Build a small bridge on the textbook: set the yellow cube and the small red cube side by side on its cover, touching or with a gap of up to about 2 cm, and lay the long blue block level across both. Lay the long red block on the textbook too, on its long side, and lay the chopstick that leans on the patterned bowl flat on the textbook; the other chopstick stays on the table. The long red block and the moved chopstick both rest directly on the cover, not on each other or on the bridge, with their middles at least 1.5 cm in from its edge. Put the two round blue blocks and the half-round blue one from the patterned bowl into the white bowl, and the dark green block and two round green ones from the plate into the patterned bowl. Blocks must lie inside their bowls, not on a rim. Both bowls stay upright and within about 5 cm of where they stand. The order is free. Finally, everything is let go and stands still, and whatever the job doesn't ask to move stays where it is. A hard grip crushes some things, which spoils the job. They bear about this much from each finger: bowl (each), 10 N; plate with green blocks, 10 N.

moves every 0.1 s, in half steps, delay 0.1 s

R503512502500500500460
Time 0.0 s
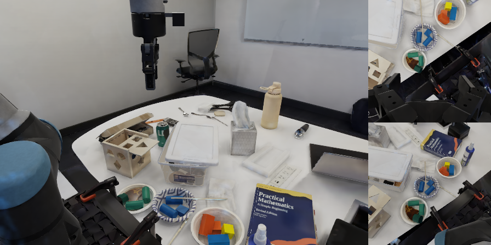C526 R478541397497600499504499400085

R508526503499500502460
R519562507500498504460
R527588510500496507468
R535630512500494507484
R537654512500494507493
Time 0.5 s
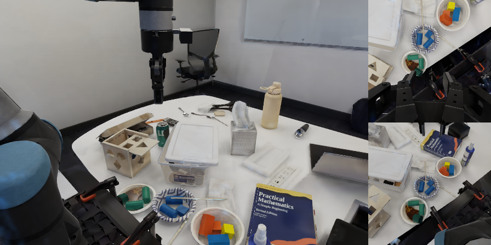C526 R482552398495600499506499400038

R531652510498496506500
R522628509498496506500
R516612508498498506500
R516612505500496507500
R516614505501498506500
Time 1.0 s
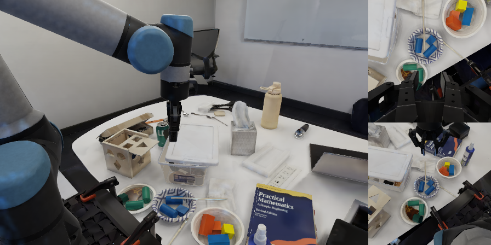C526 R489581401491600499509499400034

R514616504500496504500
R513618506
R514618504498496506500
R517642506500496507500
R521664508499496509500
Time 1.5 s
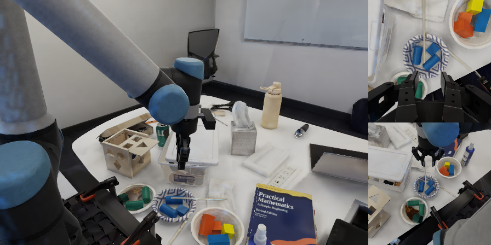C526 R494607403489599499511500401034

R515638507498498506500
R510594504
R502538501
R498518499
R497502498
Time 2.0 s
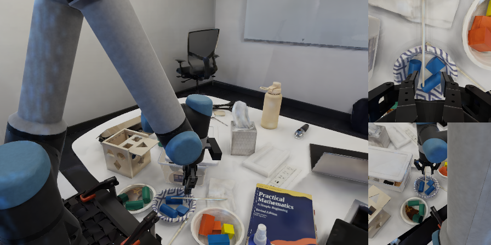C526 R498630404486599498512500401034

R497502498
R496502500
R496502500
R497502498
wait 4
R502500508500498500486
R505500515502498501486
R506516520502498501488
R504530519
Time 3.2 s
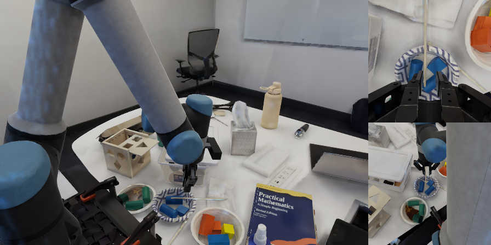C526 R498631405485599498513500401020

R499546513
R496552507
R494550501
R494544501
R494532501
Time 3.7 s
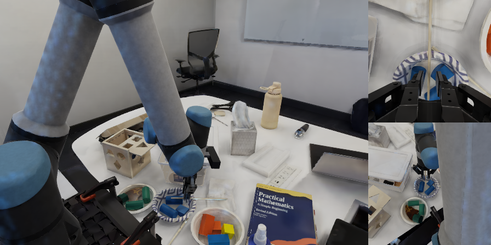C526 R497641407485599498513500401020

R494528501
R496516502
R499510502
hold
hold
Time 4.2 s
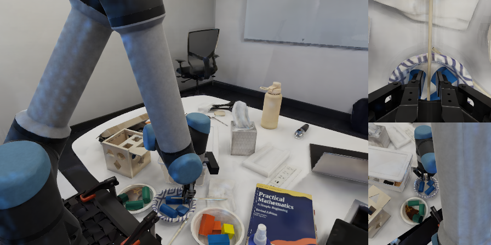C526 R496645407485599498513500401020

R501500503500498500480
R501500503500498500480
R502500501500498500483
hold
hold
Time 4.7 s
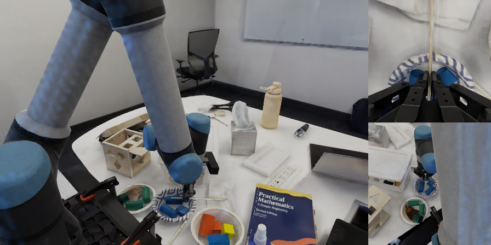C526 R497646407485599498514500401004

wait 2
R489494498
R476488497
R467478493501498498496
R466470490501496498496
R506472480502484497496
R543476473502474497496
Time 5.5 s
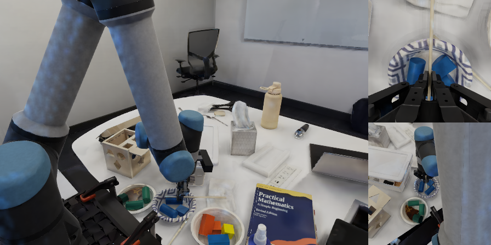C526 R491642406485599498516501401004

R590480462503458495496
R609476455504450493496
R625474449505444492496
R626472447505442492496
R627472448505442492496
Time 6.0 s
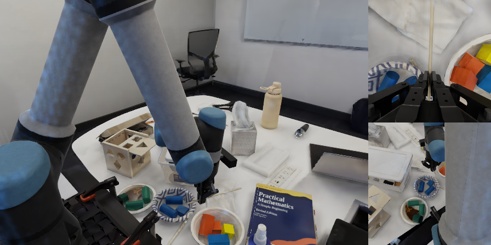C526 R512637397491600497550502413004

R626474447504442493496
R626480447504444493496
R626484447504444493496
R613502453506448494496
R599518456505454496496
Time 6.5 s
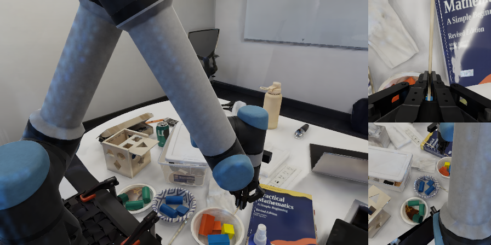C526 R541633385498600498583501444004

R566526471504468498496
R546522479502480497496
R519512493501492498496
R510504495
hold
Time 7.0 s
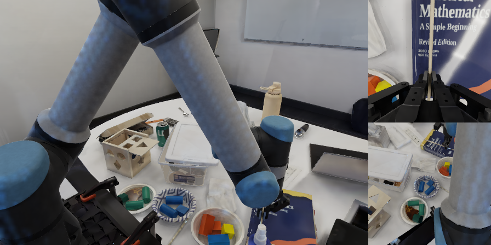C526 R553637380500600500592500462004

hold
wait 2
R500512500
R500526500
R500530500
R500526500
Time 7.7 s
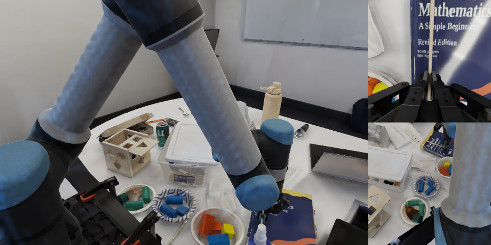C526 R553639379500600500592500462004

R500516500
R500512500
R500504500500500500514
R500502500500500500512
R500500500500500500512
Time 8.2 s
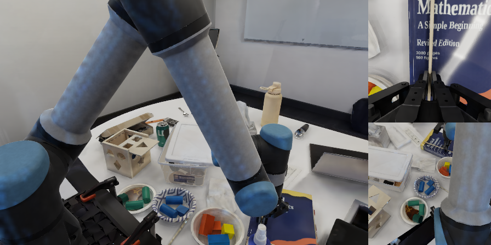C526 R553642379500600500592500462011

hold
hold
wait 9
R490484501501496503500
R480468502503492507500
R453448503507482516500
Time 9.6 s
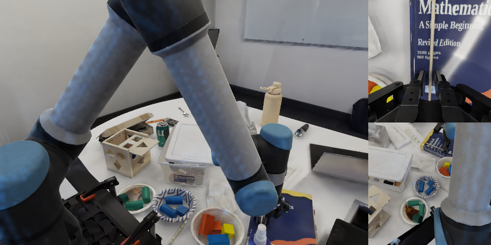C526 R552641380499600500593501463016

R433440505511474524500
R403440507515462533540
R386448508519456538540
R383470509518458535540
R393488508516464531529
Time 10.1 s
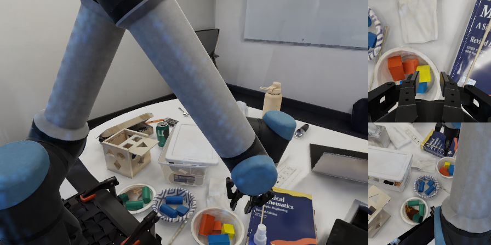C526 R534630381475597507596526489039

R422502508511476521515
R446502506508484514500
R475500503504494505500
R487498501
hold
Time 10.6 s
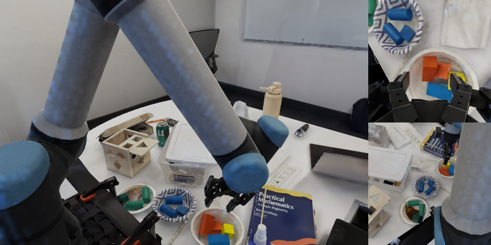C526 R520630382461592509592538505060

hold
hold
hold
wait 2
R493512503498500499486
R488524504498500499486
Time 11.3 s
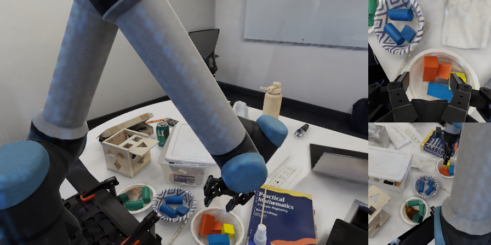C526 R520629382461592509592538505059

R482540505497500501488
R481546504
R481546504
R482542503
R485532502
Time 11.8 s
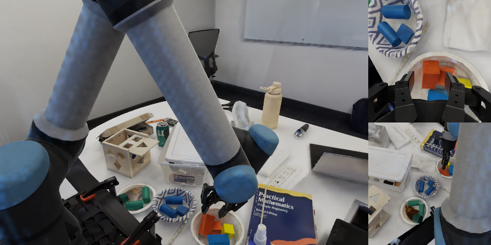C526 R516637383462592508592538505046

R487528501
R492518502
R494514501
R496508500
R496506500
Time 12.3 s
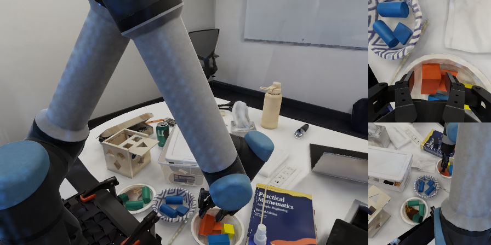C526 R515641384462592508592538505046

R497504501500500500468
R498504499500500500468
R498504499500500500471
R498502499500500500487
R498502499500500500487
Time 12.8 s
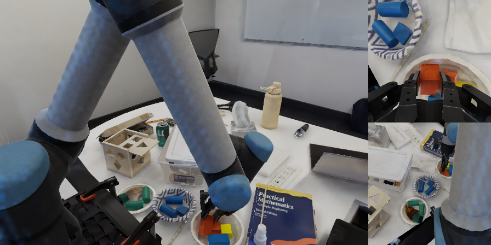C526 R514642384462592508592538505028

R498502499500500500487
R501488503
R502474504
R521438511496500500490
R540412518490500496490
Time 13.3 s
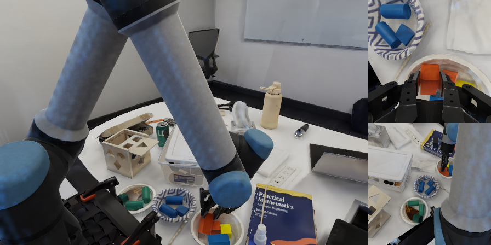C526 R514639384461592508592538505028

R580410531480500490490
R602428536472500485490
R629462539462500478490
R636486539457500478490
R643504540453500477490
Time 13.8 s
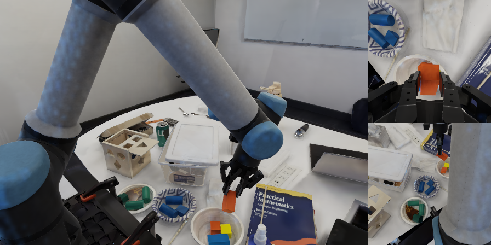C526 R535624391471595489596529498028

R643506540455500478490
R641510539455500478490
R641514539455500478490
R629530536457500478490
R615546532462500481490
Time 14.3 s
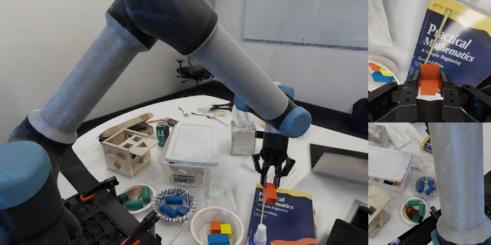C526 R567626400487588455599510491028

R580546522474500486490
R556536516482500491490
R523518505492500497490
R511508502
R500502500
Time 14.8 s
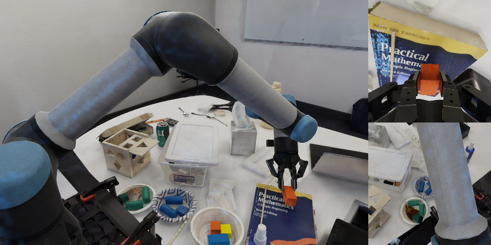C526 R581633404494580441600500490028

hold
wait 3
R503514499
R503526499
R501530498
R500524500
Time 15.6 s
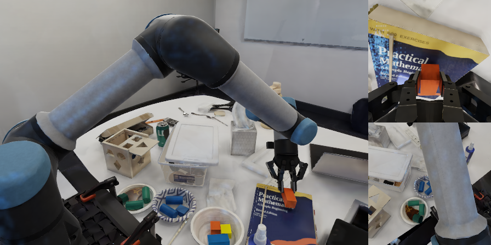C526 R581636404494580441600501490028

R500516500
R501512498
R501504498501500498514
R501502498501500498512
R498500499500500500512
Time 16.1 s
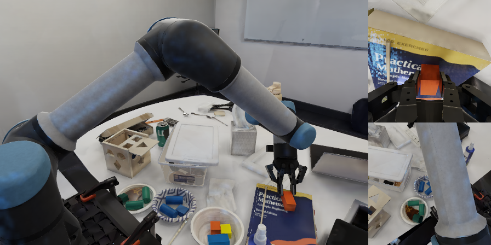C526 R581639404494581441600500490032

hold
hold
hold
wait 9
R500486500
R500472500
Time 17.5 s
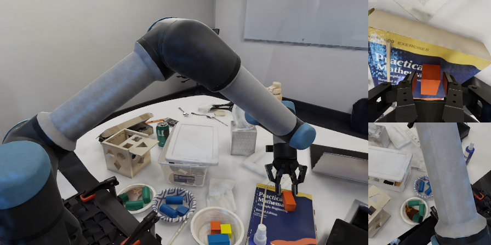C526 R581639404494580441600500490040

R500454500
R500446500
R484462495506500499516
R469482490513498499516
R434500477525496497514
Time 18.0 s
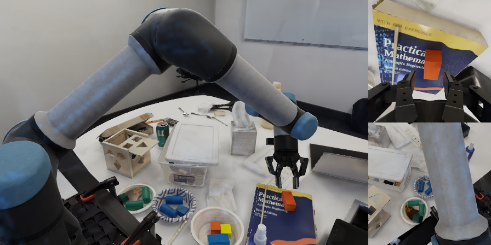C526 R579631403494581442600501490048

R412500468533494497500
R385502458540494497500
R377502458542494498500
R371504457544494497500
R376504457544492497500
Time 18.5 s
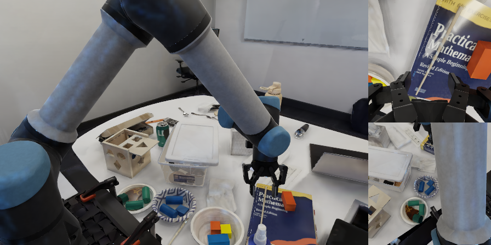C526 R556633395497594467600502495056

R372504455545492496500
R372504455545492496500
R385502461540494497500
R399504465534494498500
R432502476524496499500
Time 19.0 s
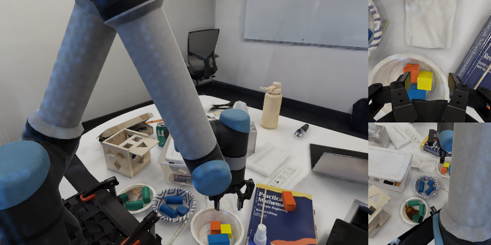C526 R527635385499600500600501501056

R454500483518498497500
R483498494508500498500
R495498497
R504498500
R504498500
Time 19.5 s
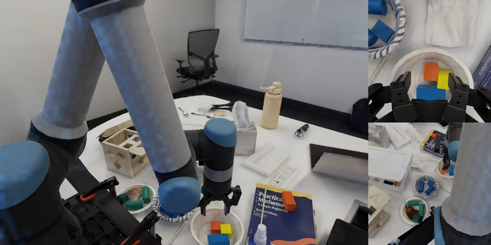C526 R519635382500599510600500502056

hold
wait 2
R503512502501498498486
R505526503503498499486
R501542506503498499488
R500548504
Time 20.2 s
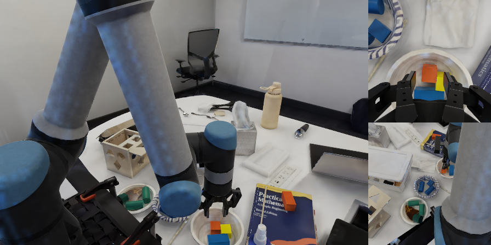C526 R519638383500599511600499503042

R498548506
R498544506
R498534506
R498528503
R499518502
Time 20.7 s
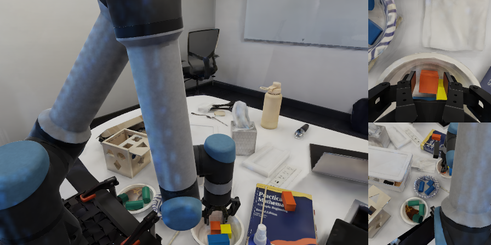C526 R519647384501599512600499503042

R499514502
R499508502
R499506502
R497502501499500502474
R497502501499500502474
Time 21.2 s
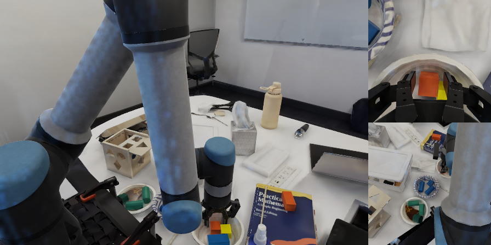C526 R520649384501599512600499503040

R497502501500500500477
R500500500500500500489
R500500500500500500488
R498500499499500502488
hold
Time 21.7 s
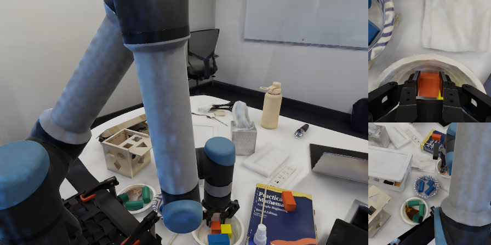C526 R519649384500599511600499503027

hold
hold
hold
R497488501
R494476501
R497444501
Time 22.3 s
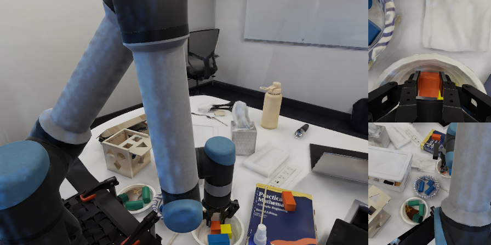C526 R519648384500599511600500503027

R502420501
R527402498
R549404498
R588430492498500499490
R609454488
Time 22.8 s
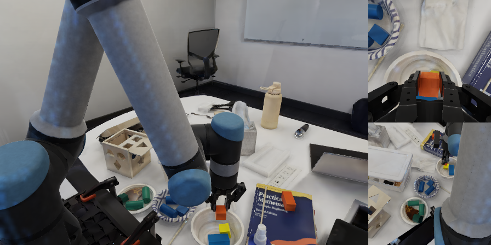C526 R524630384499599511600500503027

R629486482496500500490
R632500482
R635512481
R634512483498500499490
R618520485
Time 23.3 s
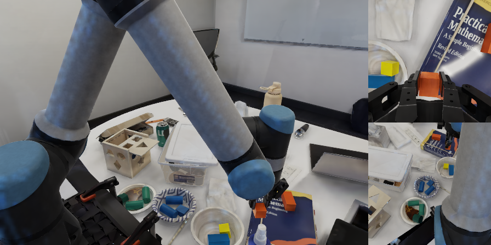C526 R553628381500600509600500503027

R603526487496500500490
R570528490
R549526490
R519518496
R509508496
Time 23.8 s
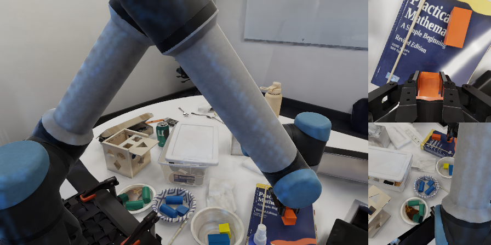C526 R571633378500600507600500503027

hold
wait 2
R501514498
R501526498
R501532498
R501526498
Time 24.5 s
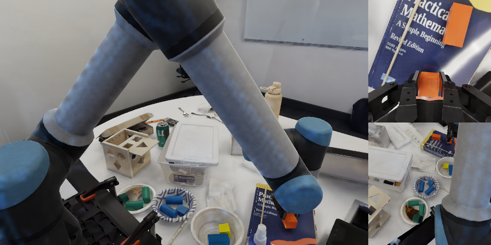C526 R572636378500600507600500503027

R501516498
R501510498
R501504498500500500514
R501504498500500500512
R501502498500500500512
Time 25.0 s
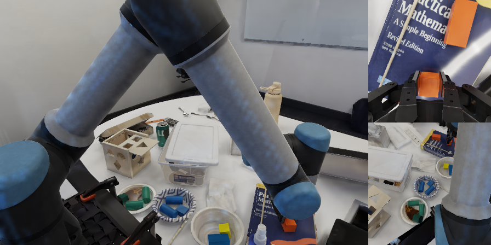C526 R572639378500600507600500503032

hold
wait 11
R500486500
R500474500
R484448499501500498500
R469432497504502498500
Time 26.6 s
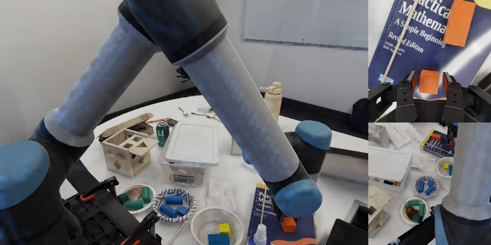C526 R572637378500600507600500503040

R435440494507502493515
R414464491511502490515
R384490489513502487514
R375498488516504486500
R366506487516504486500
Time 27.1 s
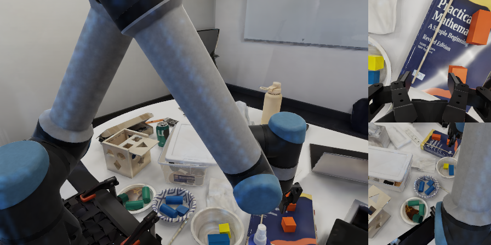C526 R554629376506599514600493501055

R366506487516502486500
R382512489515502488500
R397516494513502487500
R432520500510502492500
R454522502506502494500
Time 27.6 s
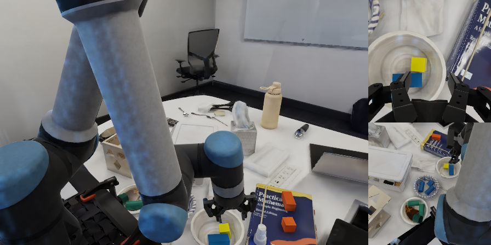C526 R527632374517595525599483498055

R482514503
R489506503
R496500502
hold
hold
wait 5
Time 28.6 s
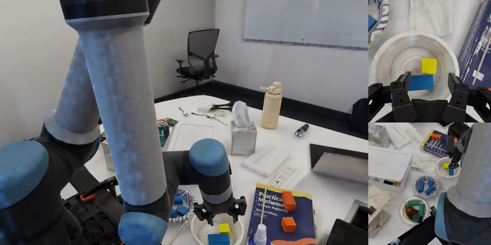C526 R523634374518595526598482497055

R499512509487506501485
R499526516473514502485
R503542518476512501486
R510548511488506500500
R510548506
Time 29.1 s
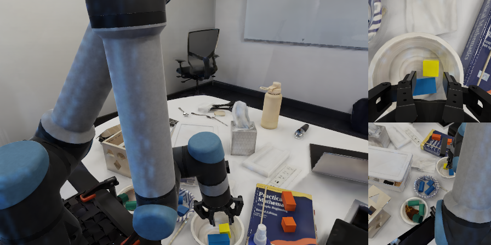C526 R523639376519597514598482493040

R510542506
R507534504
R508528503
R504518500
R504512500
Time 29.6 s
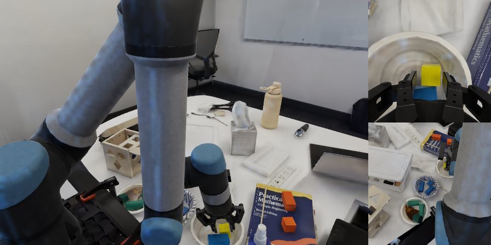C526 R525647377519597514598482493039

R503506499
R503504499
R500502500500500500476
R500502500500500500476
R500502500500500500479
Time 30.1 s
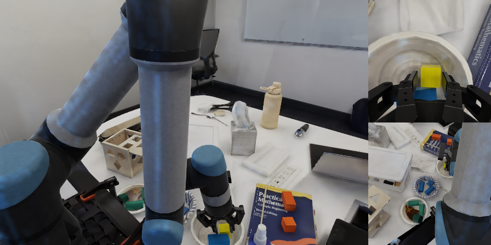C526 R525648377519597514598482493032

R500502500500500500488
R500502500500500500488
R500502500500500500488
R500486500
R500470500
R503436499
R504414498
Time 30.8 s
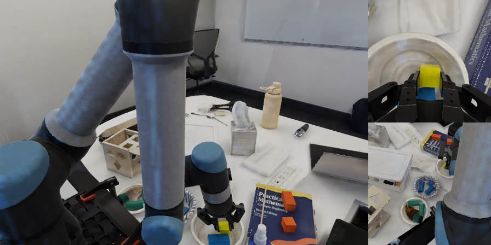C526 R525644378519597514598482493028

R529418492501500503490
R552440485501500506490
R596468475501498510490
R619476469500498514490
R643482465499496516490
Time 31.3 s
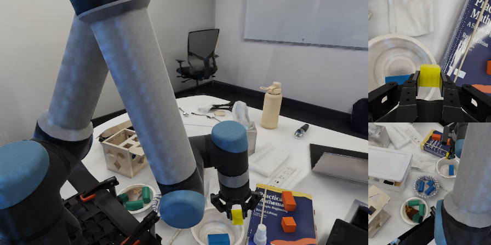C526 R537631375514598514599486493028

R643482465499498516490
R633492466500498514490
R620498467500498514490
R584512475501498510490
R558518482500498507490
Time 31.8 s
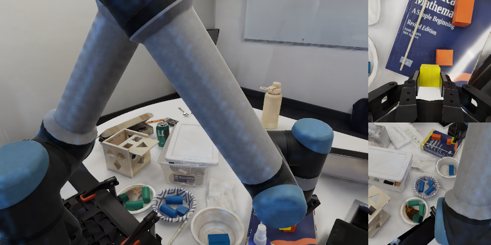C526 R566628368502599515600498495028

R524516492
R512508496
hold
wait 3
R499510497
R499520497498500499490
